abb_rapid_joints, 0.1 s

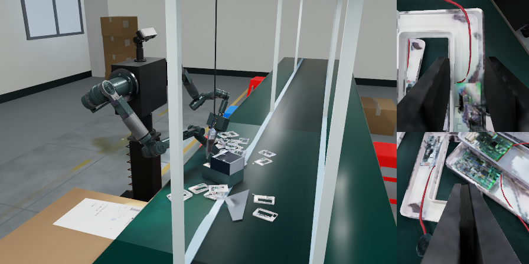R joints -58 100 23 -72 22 48 19, 382 191 22, 33 63 -70, 78 -60 -17, 0. L joints -103 -56 130 -122 -59 98 68, 320 288 69, -23 -34 -91, -83 56 -1, 23. Camera 947 -1675 866, -32 88 -34, 94 34 0
T_ROB_R: MoveAbsJ [-57.9,99.6,23.2,-71.5,22.3,48.1,18.7], vmax, fine, tool0;
T_ROB_R: g_MoveTo 0.0;
T_ROB_L: MoveAbsJ [-103.4,-56.2,130.3,-121.7,-59.0,97.7,68.4], vmax, fine, tool0;
T_ROB_L: g_MoveTo 22.5;

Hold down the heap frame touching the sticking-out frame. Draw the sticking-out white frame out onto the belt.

T_ROB_L: MoveAbsJ [-103.5,-56.0,130.1,-122.0,-59.0,97.8,68.5], vmax, fine, tool0;
T_ROB_L: g_MoveTo 0.0;
